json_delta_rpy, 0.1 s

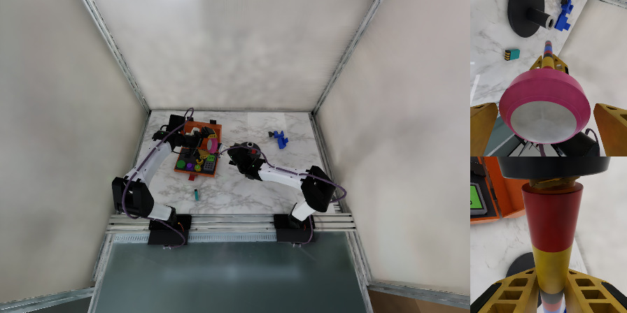R 332 -7 176, 84 23 -50, 55 -37 75, 21. L 303 100 246, 17 -84 -52, 45 -40 80, 92. Camera -172 13 969, 50 -2 -87, -1 -100 2

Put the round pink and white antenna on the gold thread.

{"right": {"grip": 0.00}, "left": {"rotation": {"roll": -0.2, "pitch": 1.0, "yaw": 0.6}, "grip": 1.00}}
